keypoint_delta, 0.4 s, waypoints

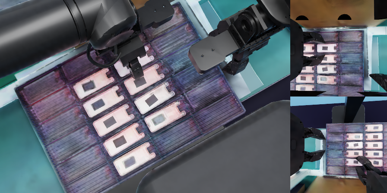R 181 653 200, 0 100 0, -49 0 87, 50. L -40 713 203, 1 100 0, 48 0 -88, 50. Camera 755, 0 99 16, 100 0 0

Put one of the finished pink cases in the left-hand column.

R500500500498500504503500496 L500505504497500504501500496
